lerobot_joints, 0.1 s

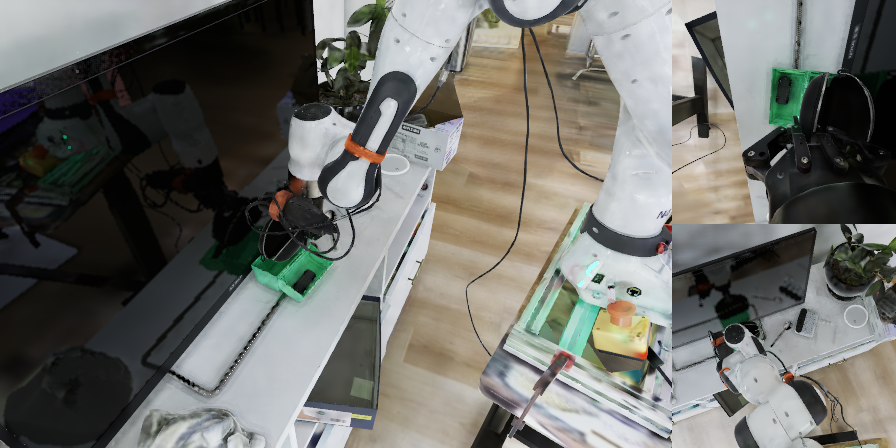R joints 28 39 -5 -117 -2 163 104, 562 245 116, 12 3 -99, 97 23 12, 13. Camera 46 781 817, 46 -59 -66, -79 -61 -1
{"j1.pos": 27.8, "j2.pos": 39.1, "j3.pos": -4.6, "j4.pos": -116.8, "j5.pos": -2.2, "j6.pos": 163.2, "j7.pos": 103.7, "grip.pos": 15}

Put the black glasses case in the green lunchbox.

{"j1.pos": 28.5, "j2.pos": 39.2, "j3.pos": -5.0, "j4.pos": -115.5, "j5.pos": -2.1, "j6.pos": 161.5, "j7.pos": 104.7, "grip.pos": 0}
